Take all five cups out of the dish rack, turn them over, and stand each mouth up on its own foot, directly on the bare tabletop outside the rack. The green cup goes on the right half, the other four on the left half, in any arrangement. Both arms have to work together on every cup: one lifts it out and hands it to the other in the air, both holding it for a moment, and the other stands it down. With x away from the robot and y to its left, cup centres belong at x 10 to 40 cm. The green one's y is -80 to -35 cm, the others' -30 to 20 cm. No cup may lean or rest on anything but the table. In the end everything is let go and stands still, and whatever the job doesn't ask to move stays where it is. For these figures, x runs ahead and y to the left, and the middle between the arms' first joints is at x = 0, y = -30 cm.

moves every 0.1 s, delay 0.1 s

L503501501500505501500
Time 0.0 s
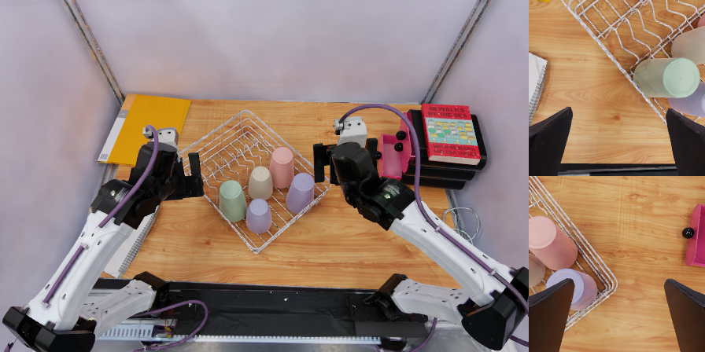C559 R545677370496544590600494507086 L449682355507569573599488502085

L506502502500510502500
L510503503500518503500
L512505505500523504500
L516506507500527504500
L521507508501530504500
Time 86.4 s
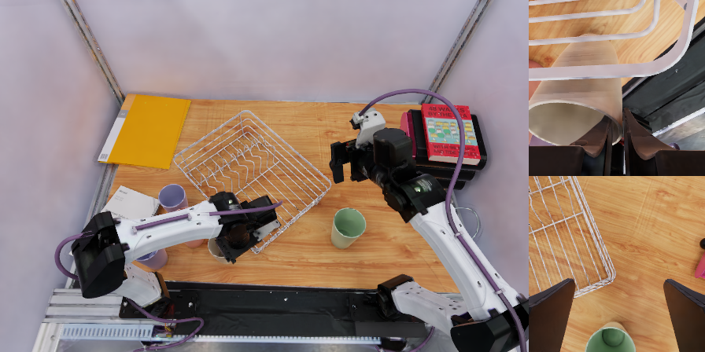C559 R550675369470550581594501534084 L474719320500600506558505419007

R499499501 L491500496498498504494
L494500498499499503494
L496500498
L498500499
hold
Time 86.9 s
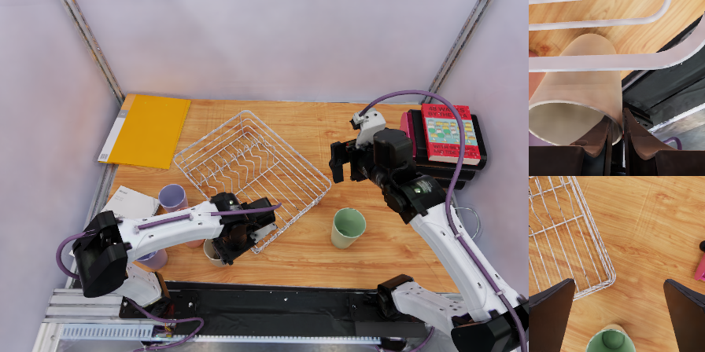C559 R550674370470549582594501534084 L472719319496600504559506420007

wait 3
L501502501
L500504502501500498494
L500506502
L501507504502500497494
L504505506503500495494
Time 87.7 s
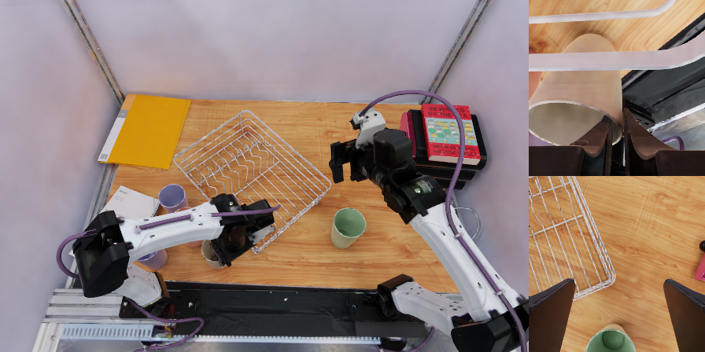C559 R550674370470549582594501534084 L470721318494600503560506420007

L506505507503500494494
L506502507503500494494
L506500506503501495494
L506500505503501496528
L506500505503501496528
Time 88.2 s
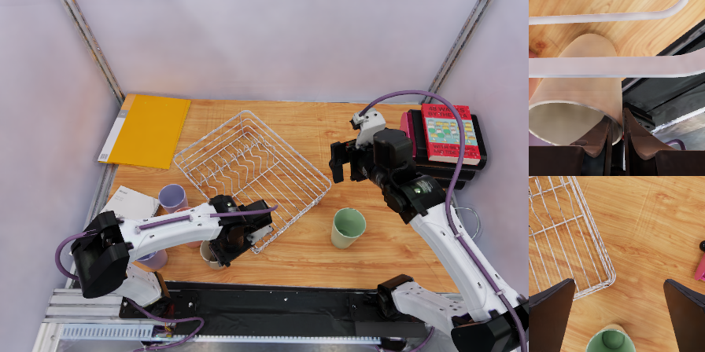C559 R550674370470549582594501534084 L470722318495600503560506421008

L506500505503501496525
L506499505503501496500
L505499505502501496500
L504498504502501497500
L502498502
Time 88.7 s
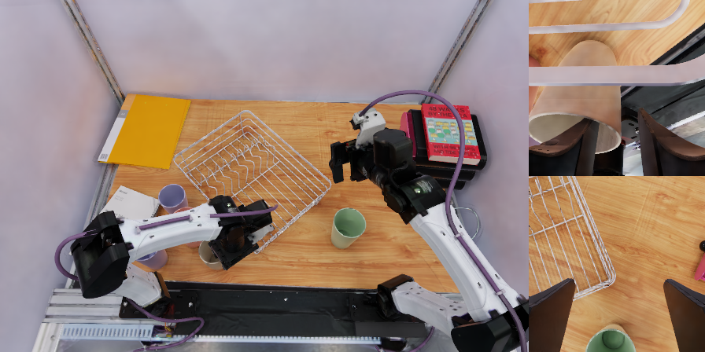C559 R550674370470549582594501534084 L471723319498600505560505420033

hold
hold
L500489500502501497500
L500478500504501494500
L500460499507501489500
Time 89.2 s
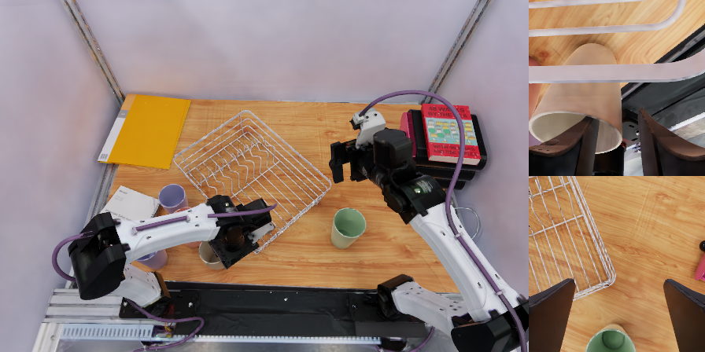C559 R550674370470549582594501534084 L472721320502600507560505420033

L501447499508501486500
L501439498509501484500
L500438498509501485500
L495458495505501493500
L492477494
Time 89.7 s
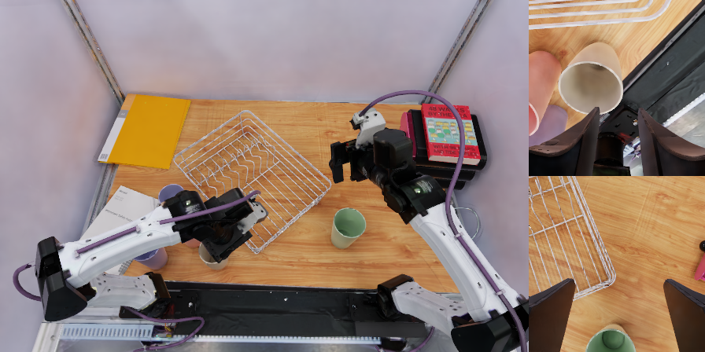C559 R550674370470549582594501534084 L472699320524595520561501420033

L490492493499500506500
L489497493499500507500
L492496495500500506500
L496495497500499504500
L499495498
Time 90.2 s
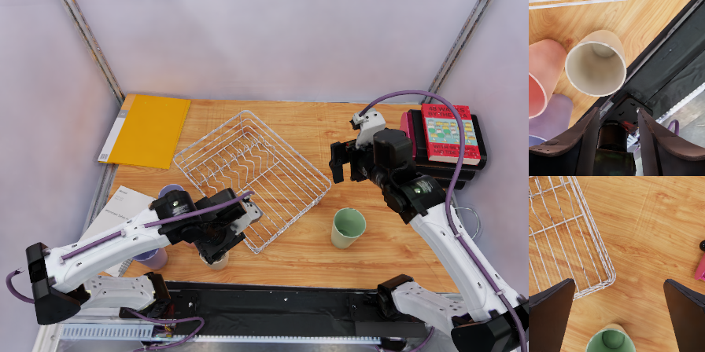C559 R550675369470549582594501534084 L468699319519596520559505420033

L501495499
L502496499
L503496499
L503497500
L502499500
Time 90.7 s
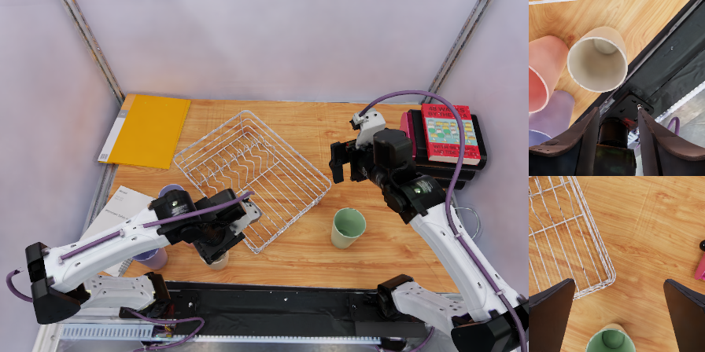C559 R550675369470549582594501534084 L469698318519596520560505420033

hold
hold
hold
hold
hold
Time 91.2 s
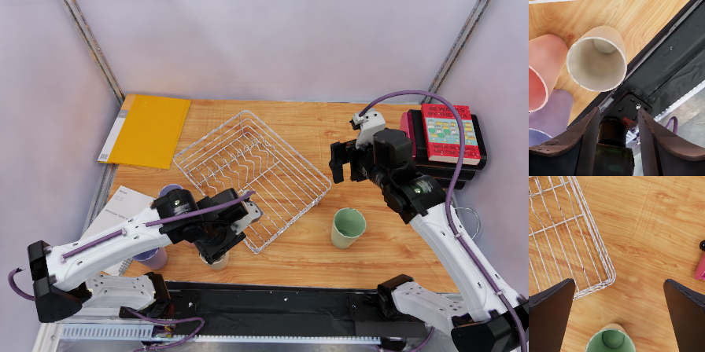C559 R550675369470549582594501534084 L469698318518596520561505421033

hold
hold
hold
hold
hold
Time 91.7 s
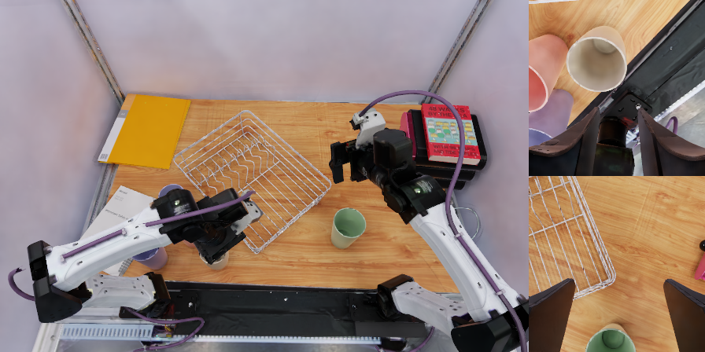C559 R550675369470549582594501534084 L469698318518596520561505421033

hold
hold
hold
hold
hold
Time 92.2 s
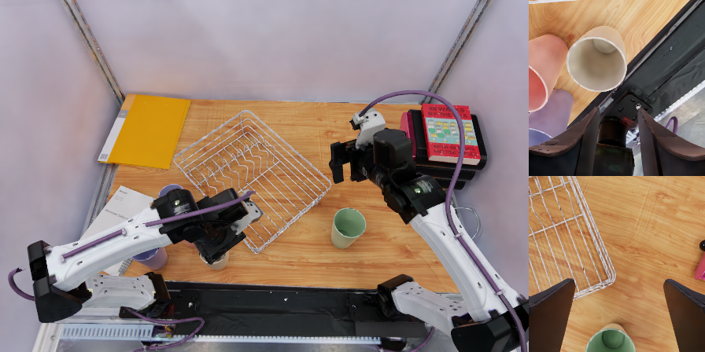C559 R550675369470549582594501534084 L469698318518596520561505421033

done
